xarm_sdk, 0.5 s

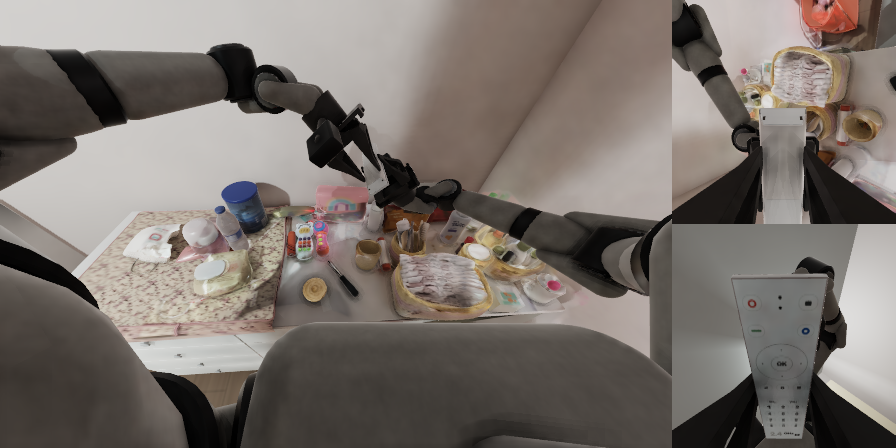R 427 -15 400, -17 68 71, 0 72 -69, 37. L 377 2 419, -20 -68 -71, 0 72 -69, 30. Base. Camera 65 60 604, 70 0 -72, 0 -100 1
right.set_servo_cartesian([427.1, -15.5, 400.3, -44.3, -6.7, 6.8])
right.set_gripper_position(347)
left.set_servo_cartesian([376.8, 2.1, 419.0, -135.7, -8.4, 172.0])
left.set_gripper_position(285)
base.move(0.0, 0.0, 0.0)

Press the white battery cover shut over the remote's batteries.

right.set_servo_cartesian([426.7, -15.4, 400.4, -44.4, -6.5, 6.8])
right.set_gripper_position(0)
left.set_servo_cartesian([378.2, -4.8, 413.0, -135.2, -10.1, 169.9])
left.set_gripper_position(250)
